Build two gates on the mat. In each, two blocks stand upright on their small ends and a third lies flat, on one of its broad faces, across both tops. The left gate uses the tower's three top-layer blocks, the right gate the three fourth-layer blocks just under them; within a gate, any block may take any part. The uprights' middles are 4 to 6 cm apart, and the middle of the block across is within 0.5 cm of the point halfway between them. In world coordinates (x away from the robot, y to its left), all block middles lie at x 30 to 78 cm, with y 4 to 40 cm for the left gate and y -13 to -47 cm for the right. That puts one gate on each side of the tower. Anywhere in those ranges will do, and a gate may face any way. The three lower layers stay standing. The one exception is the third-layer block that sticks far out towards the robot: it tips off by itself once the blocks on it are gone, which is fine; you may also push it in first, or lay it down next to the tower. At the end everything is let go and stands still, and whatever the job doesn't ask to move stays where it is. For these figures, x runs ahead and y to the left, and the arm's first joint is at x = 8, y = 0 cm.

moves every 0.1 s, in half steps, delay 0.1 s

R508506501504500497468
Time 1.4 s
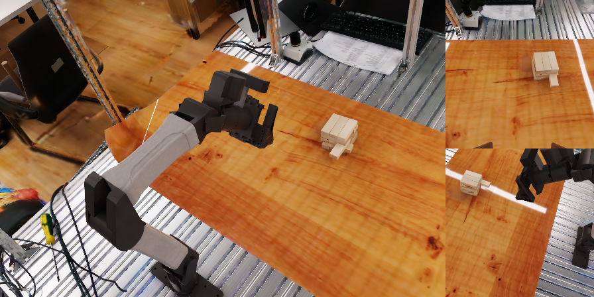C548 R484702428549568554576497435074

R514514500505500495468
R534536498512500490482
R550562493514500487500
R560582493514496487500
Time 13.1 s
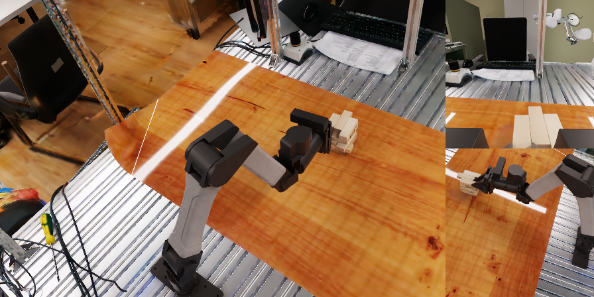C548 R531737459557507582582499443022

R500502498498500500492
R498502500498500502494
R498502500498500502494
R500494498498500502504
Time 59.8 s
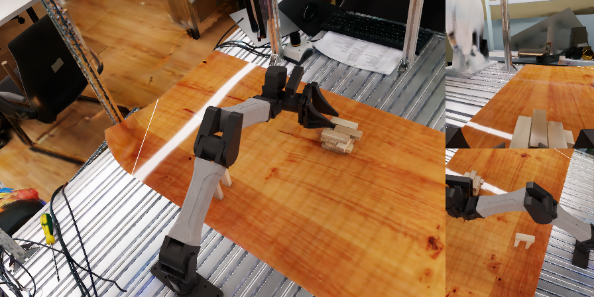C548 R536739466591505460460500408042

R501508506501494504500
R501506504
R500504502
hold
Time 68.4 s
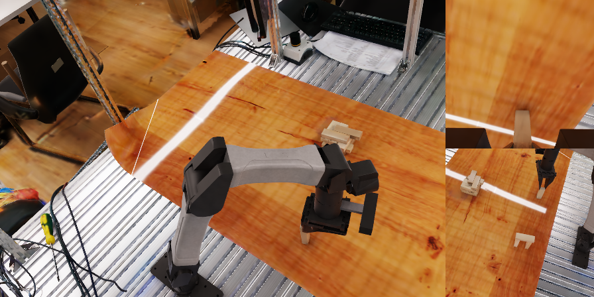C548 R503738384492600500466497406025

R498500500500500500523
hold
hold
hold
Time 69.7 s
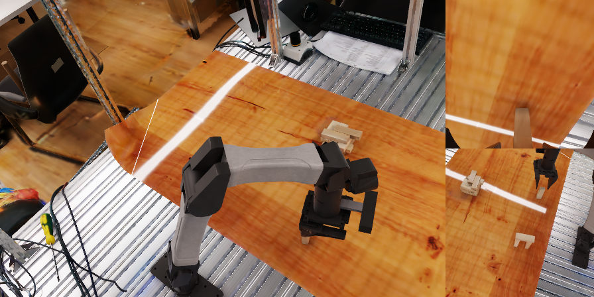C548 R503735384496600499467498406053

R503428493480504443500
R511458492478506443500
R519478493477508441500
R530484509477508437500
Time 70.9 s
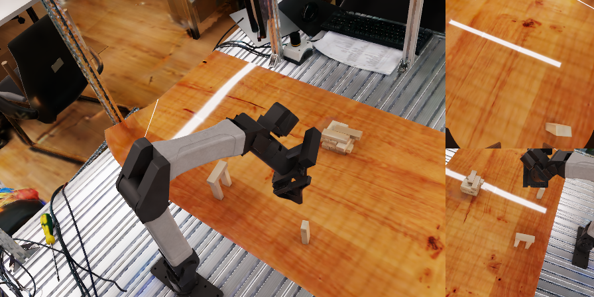C548 R504728402561576479471496404053

R532498576490514453500
R531496572490516453500
R536490575491514451500
R543476582495514448500
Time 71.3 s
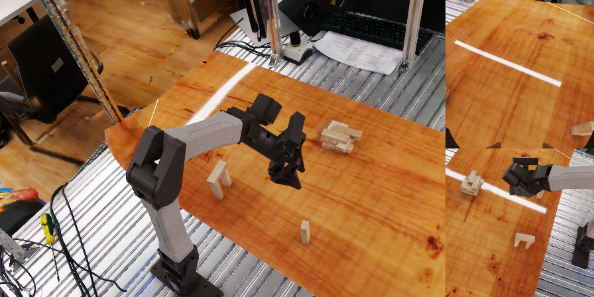C548 R505733415573563473471492404053

R548466585500512445500
R548466589502510445500
R544470590500510445500
R542472588499510447500
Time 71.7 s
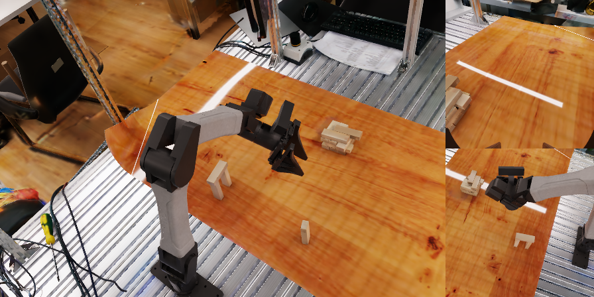C548 R509735427584546470470492405053

R540474590499508447500
R539472591499508447500
R536470585497508452500
R533470583499506458500
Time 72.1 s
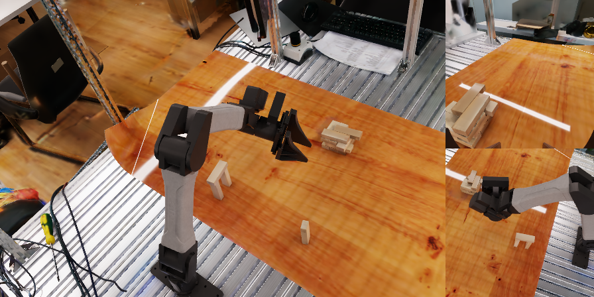C548 R514738440591527468469494405053

R527470574500506465500
R526468564501506471500
R520468555504506475500
R513468538503506481500
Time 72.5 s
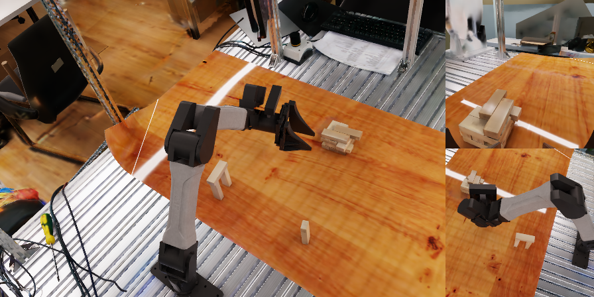C548 R518739451594514468468495405053

R512474532503506485500
R512476532504506489500
R510482531505506491500
R507486527503506491500
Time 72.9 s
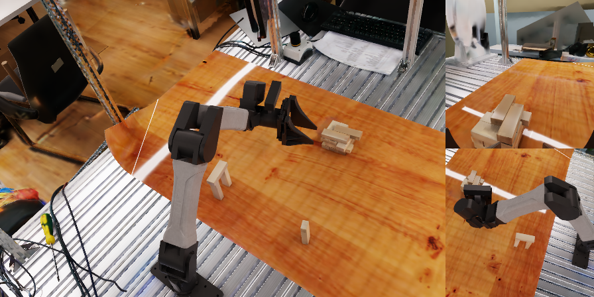C548 R520738455594510468468498405053

R504490524501504494500
R504494520499504494500
R505492517499504496500
R505492517501504496500
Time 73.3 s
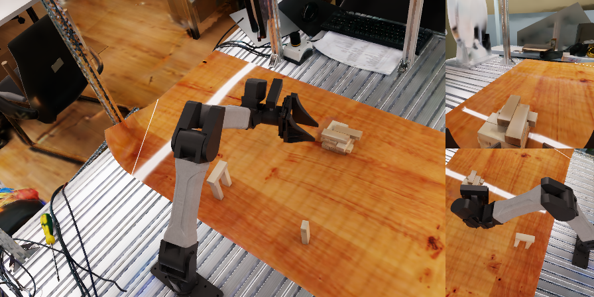C548 R521739457594509468468498405053

R505488515503504495500
R501490508501504496500
R499494506499504496500
R499494504499504496500
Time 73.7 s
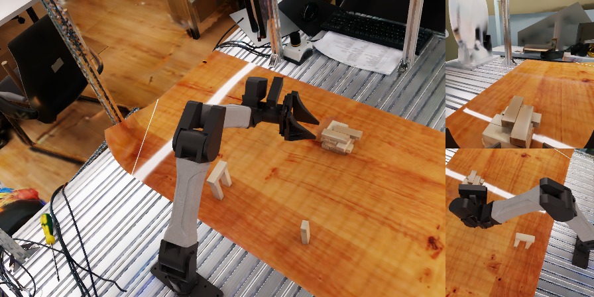C548 R522738459594509468468499405053

R499494506499504496500
R499494504499504496500
R499494506
R499490506
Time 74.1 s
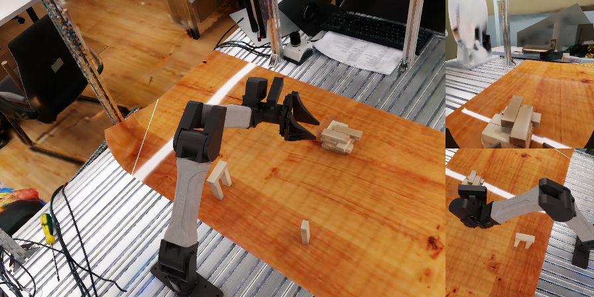C548 R522739459594508467467498406053

R499490504
R500494502
hold
hold
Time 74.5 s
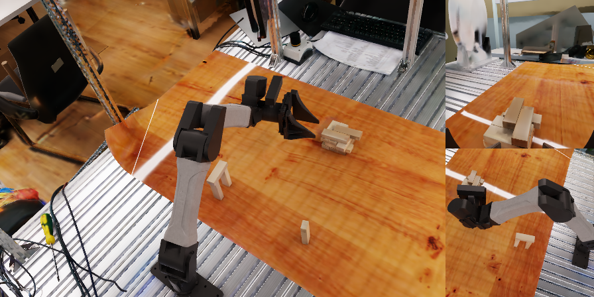C548 R522738460594507466466499406053

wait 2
R515502491500502502500
R525506483
R533506480
R535510480501502504500
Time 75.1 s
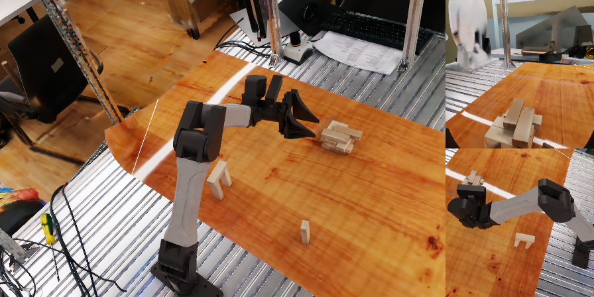C548 R522737460594506466466500406053

R535514478
R525518483
R521522490499498506500
R519524493499496506500
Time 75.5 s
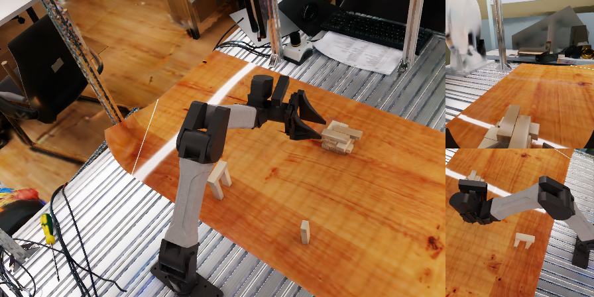C548 R526737457593506463463500407053

R521526492499496506500
R525524490499496506500
R523522490
R517518495
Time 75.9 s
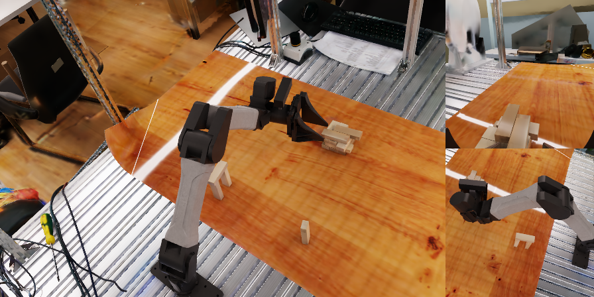C548 R528738456593507463463500407053

R512518498
R510518498501496504500
R510516498
R508516499
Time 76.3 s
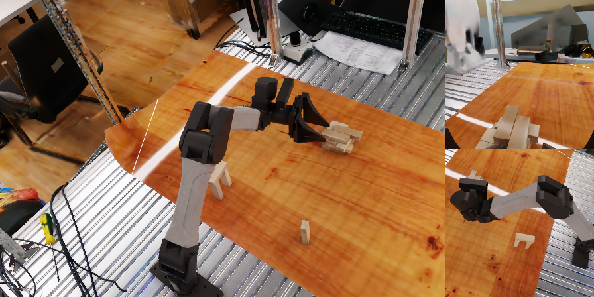C548 R528739456593507463463500407053

R508514497
R506510497
R504508497
R500506498
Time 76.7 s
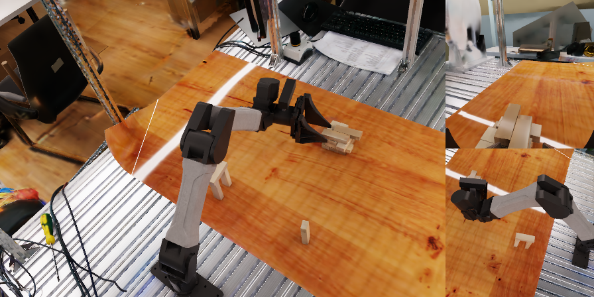C548 R530740455593509464464500407053

R498506498
R498504498
R497504496
R497504496
R497504496
hold
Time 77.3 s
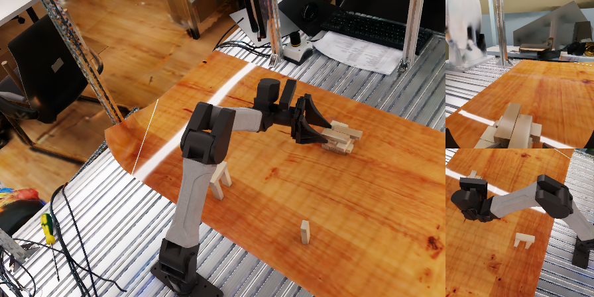C548 R530740455593509464464499407053

hold
hold
hold
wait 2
R500498500500500500460
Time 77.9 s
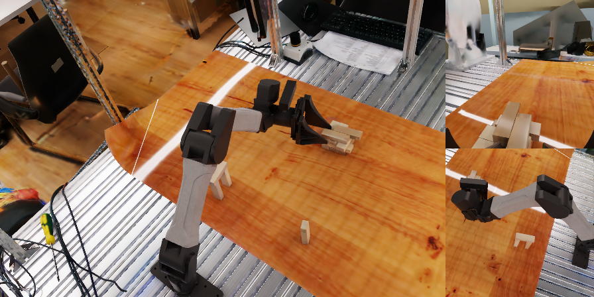C548 R530741455593509464464499407053

R500498500500500500460
R500498500500500500475
R500498500498500500492
R500498500498500500493
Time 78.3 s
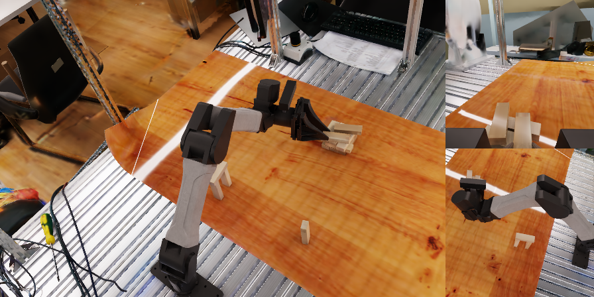C548 R530741455593509464464499407020

R500498500498500500493
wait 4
R500486500500500500504
R498474500
R493450495
R488426488
R483418473501500506500
R477412459508500511500
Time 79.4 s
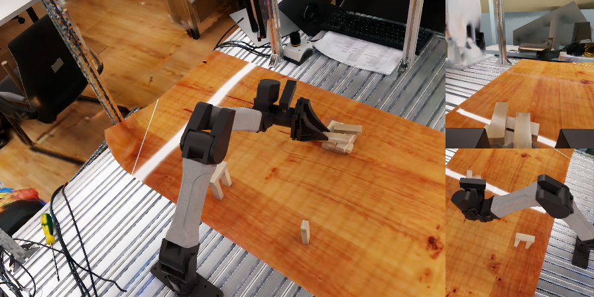C548 R529740454593510464464496407020

R477424441516500523500
R480446422522500535500
R483470405522502543500
R481484396522502545500
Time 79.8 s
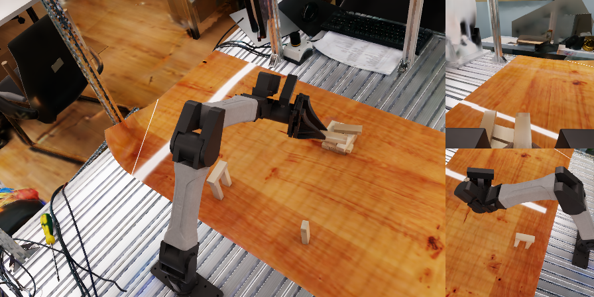C548 R527732447591521465465497407020

R475492407520500541500
R470492414519498539500
R472486422523498539500
R473480428522498535500
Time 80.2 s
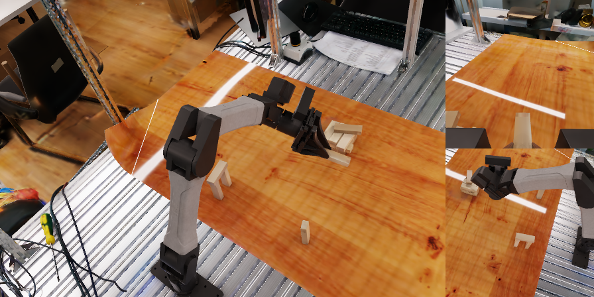C548 R525733429583544464463494407020

R476476423524498534500
R476476421525498536500
R473480428522496535500
R471480426521494537500
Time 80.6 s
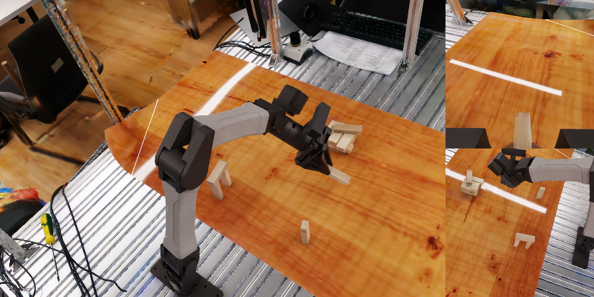C548 R524733417574559467461497408020

R466484425519492539500
R467484429517492538500
R466482425517492538500
R462482423519492539500
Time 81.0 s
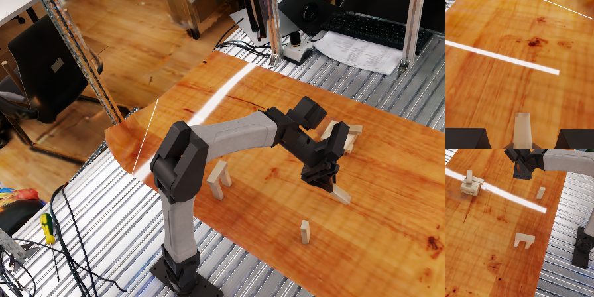C548 R523733404562573471460498408020

R461480430519490537500
R461478428519490537500
R463472431521490537500
R470466446520490531500
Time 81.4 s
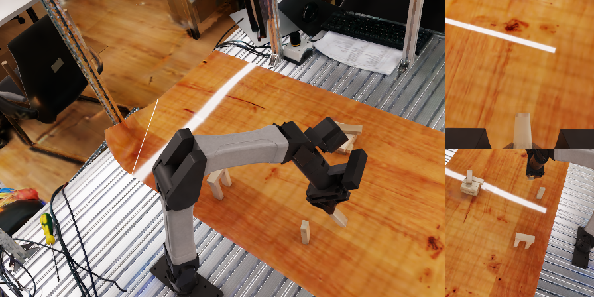C548 R519736388542588477459495409020

R478460455522490533500
R481464463525490538500
R479478475527490546500
R473498485526492554500
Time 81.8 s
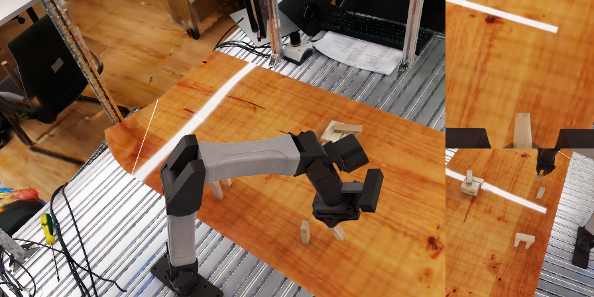C548 R519731380531594485460498408020

R464514500525490559500
R461518511527490558500
R464514513523492547500
R467508510516496534500
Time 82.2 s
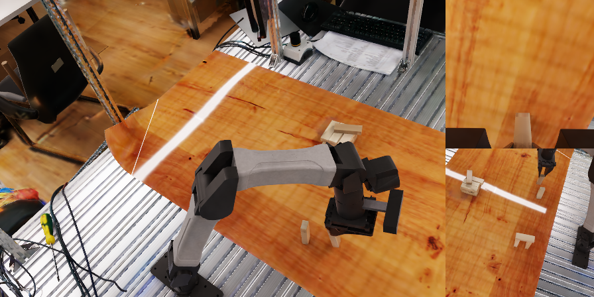C548 R519736378505600496462498407020

R473500509512498522500
R483494507511498514500
R493492505508498509500
R499496504507500505500
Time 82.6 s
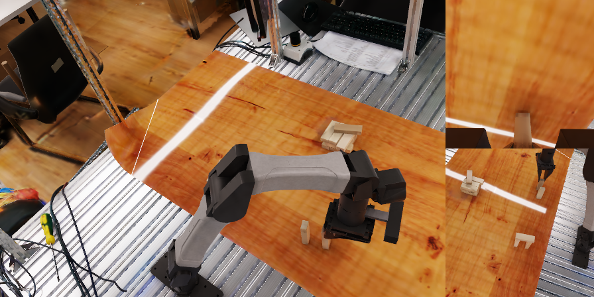C548 R515740379492600501464498407020

R500498502
R500502502
hold
R496500503
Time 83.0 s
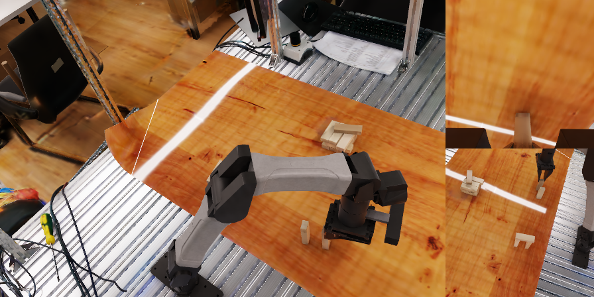C548 R515740379492600502464499407020

R496500503
R496500503
R496500503
R496500503
R496500503
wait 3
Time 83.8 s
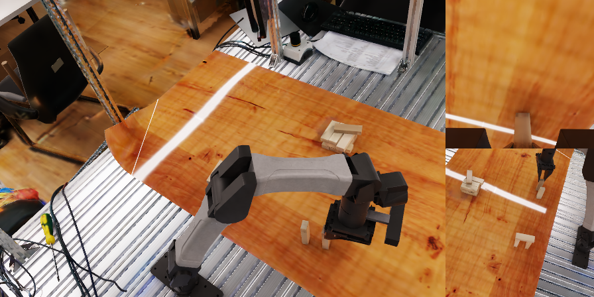C548 R515740379492600503463500407020

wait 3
R500502502500500502523
R502500502500500500523
R502500502500500500515
R504490499
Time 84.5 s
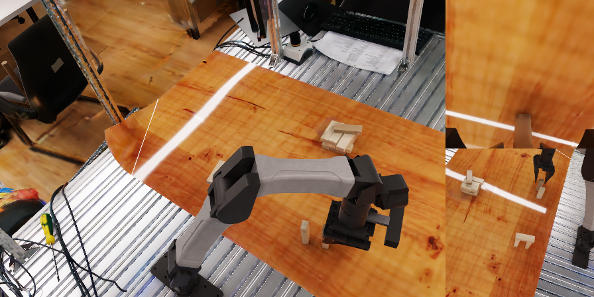C548 R515742379489599504463500407044

R506486497
R506486497
R506488497
R504490497
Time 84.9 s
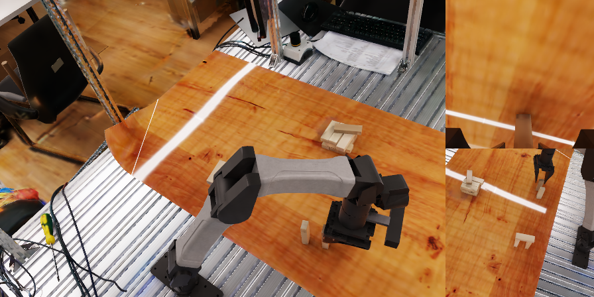C548 R515741379489599504463500407042

R502480498
R502468498
R502440498496500491500
R499418496494500487500
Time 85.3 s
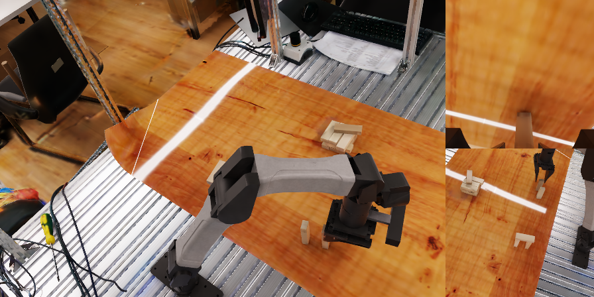C548 R516739379490599504463500407042

R497406494488500476500
R497396494483502462500
R497410496479502453500
R498434500477502449500
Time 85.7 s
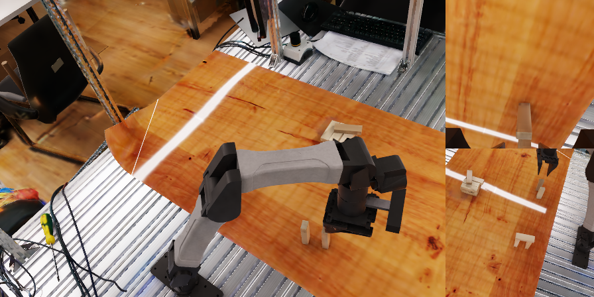C548 R516727379502600501464502407042

R504474513475504450500
R521502525474506446500
R533512551475508441500
R543508568479508439500
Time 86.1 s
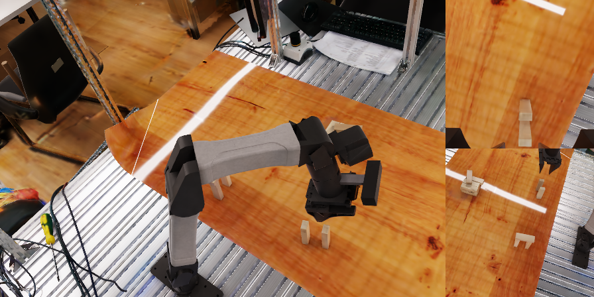C548 R512722382523597491467498406042

R546498553487510448500
R546494555489512447500
R543494559489514447500
R535494557489514451500
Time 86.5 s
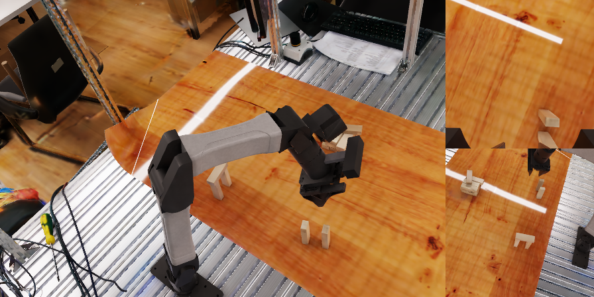C548 R515724393542589483469497405042

R529494572489512451500
R531494574491512449500
R530498564491514451500
R528506566490514453500
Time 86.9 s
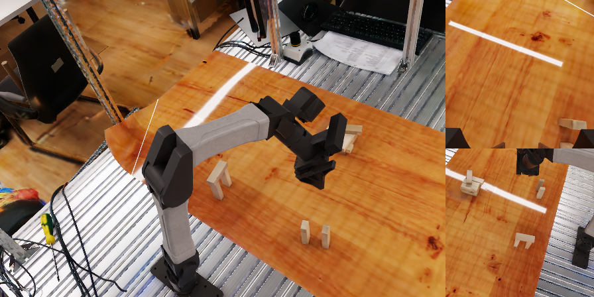C548 R518723406560577479469497405042

R528514568488514453500
R528522564486512458500
R526524568486512458500
R527518572488512455500
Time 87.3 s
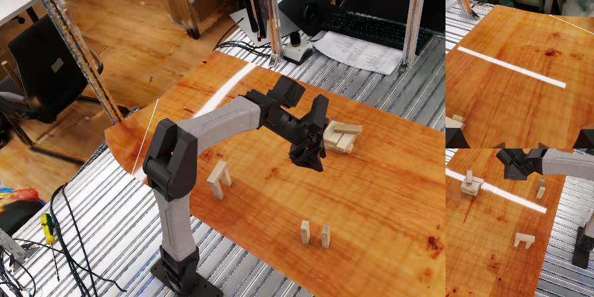C548 R520724418573563474469497405042

R528512568490512457500
R530504576492510453500
R531494584493510450500
R530490578496510452500
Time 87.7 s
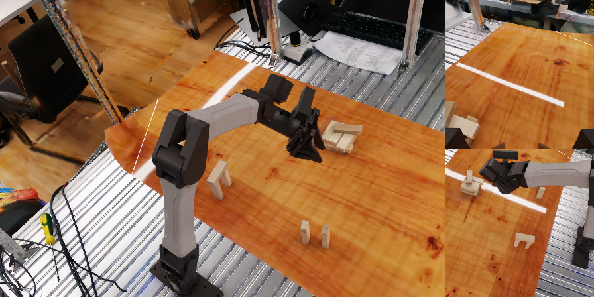C548 R521728429582548469468493406042

R529494582496508452500
R529498580493508450500
R529500574492508455500
R532506576493506461500
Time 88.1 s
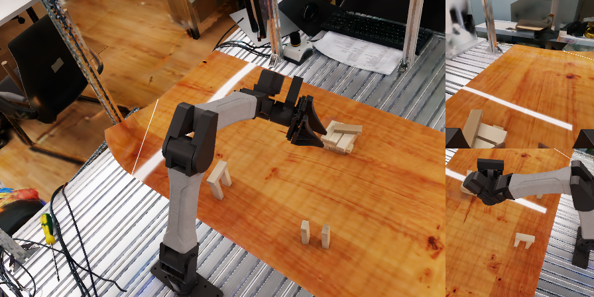C548 R525729443590529467467496406042

R533504571496506466500
R534502567497506470500
R523498547500506478500
R519502537501504484500
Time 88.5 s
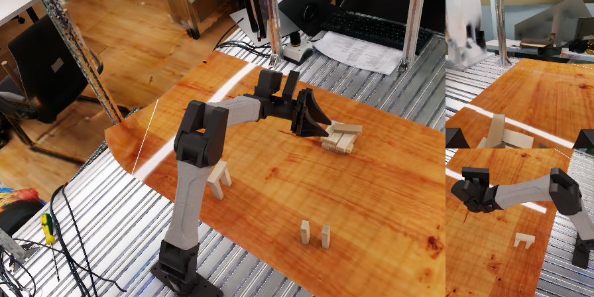C548 R530732453593515466466497406042

R517504529500504488500
R517510529501504492500
R515518526499504494500
R511522518
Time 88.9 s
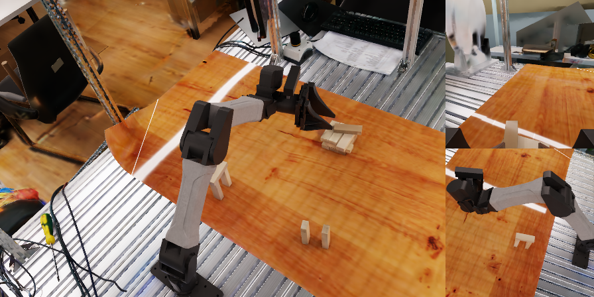C548 R533731458594510466466499406042

R508524511
R508524509
R510524508
R512524508
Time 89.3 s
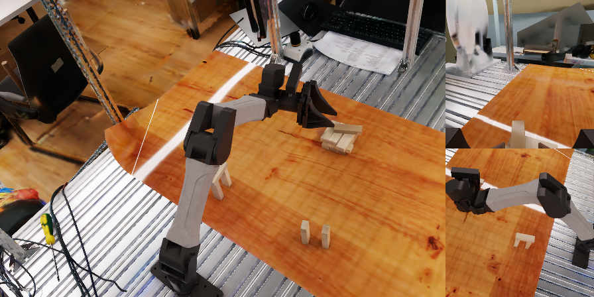C548 R535732461594510466466499406042

R509526506
R505524503
R502522500
R500520498
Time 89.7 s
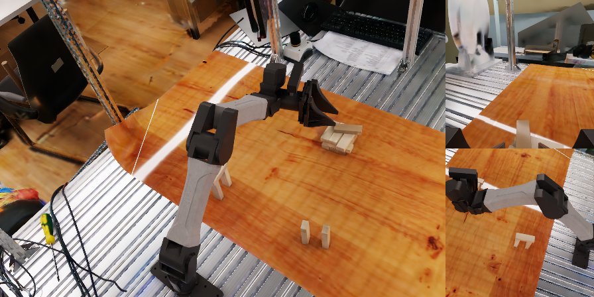C548 R536733462594510466466499406042

R500520500
R500518498
R500512498
hold
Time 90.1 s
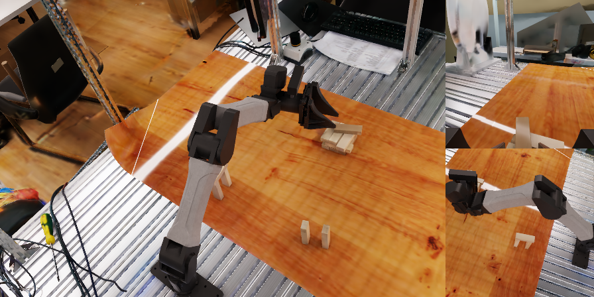C548 R536735462593509465465498406042

R500496500
R502496500
hold
hold
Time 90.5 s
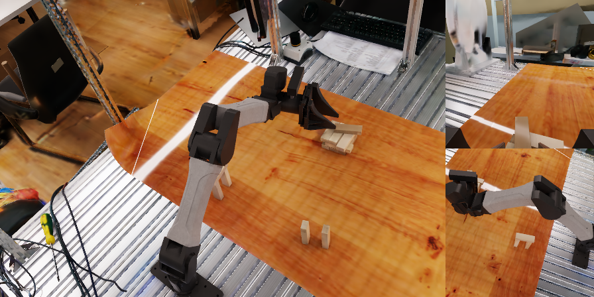C548 R536736462593508465465498406042

hold
R515504495502498502500
R527508489
R532512488503494504500
R538514487501494504500
R533518490501492506500
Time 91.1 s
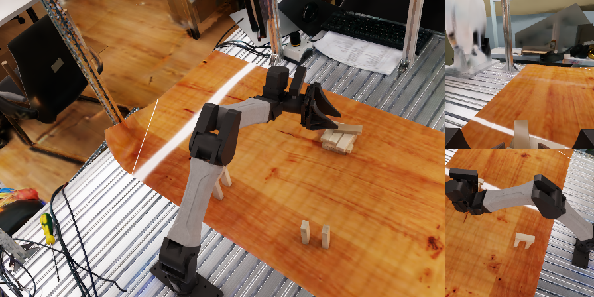C548 R538735461593508464464500407042

R524524496499492506500
R516530501499490506500
R513534504499490504500
R515536503499490504500
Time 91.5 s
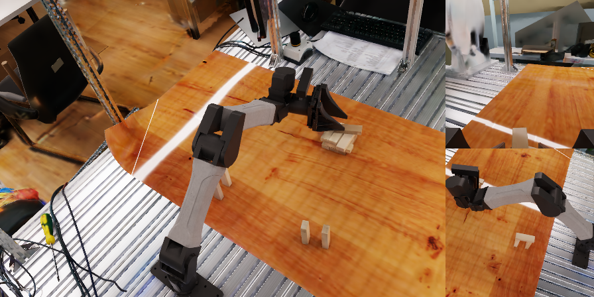C548 R542736459593509465465500406042

R516538497497492507500
R513538496497492507500
R509532494497494507500
R506528497497494505500
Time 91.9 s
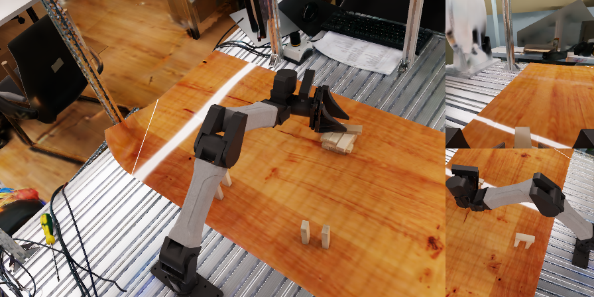C548 R543737460594509466466501406042

R504526499497494505500
R504526497497494505500
R504528497495494507500
R501528496495496507500
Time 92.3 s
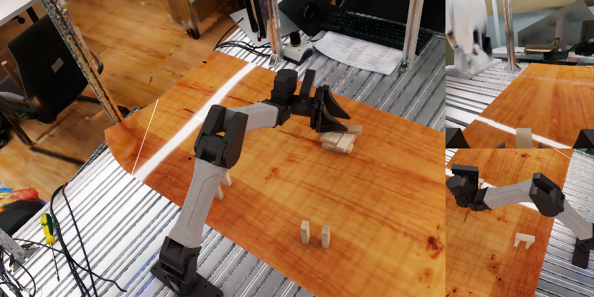C548 R544737460594509467467502406042

R501524494495496505500
R499518494497498505500
R497510496
hold
